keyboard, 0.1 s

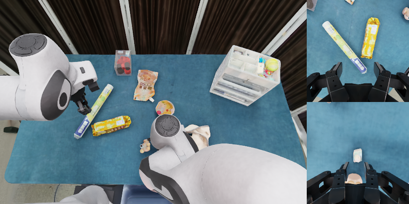R 25 800 107, -4 100 -3, 18 -2 -98, 30. L -255 606 238, -3 100 2, 44 3 -90, 62. Camera 861, 0 93 37, 100 0 0

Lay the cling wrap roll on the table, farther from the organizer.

R> d10 r22 w1 z4 L> a5 f17 w11 q7
